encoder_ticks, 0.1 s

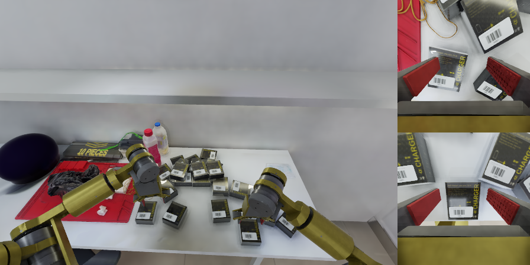R joints -73 95 -145 99 4 -108 -121, 426 -196 55, 15 -1 -99, -3 -100 1, 82. L joints -121 -95 144 -77 -17 97 -64, 510 203 49, 12 2 -99, 19 -98 0, 81. Torso joints 375. Base. Camera 60 -3 805, 78 2 -63, 1 -100 -1
1216,3129,393,3175,2092,815,667,82,666,973,3683,1167,1859,3148,1316,81,375,0,0,2048

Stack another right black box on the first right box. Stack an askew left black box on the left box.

1216,3129,393,3175,2092,815,667,83,609,923,3698,1292,1840,3105,1211,83,375,0,0,2048
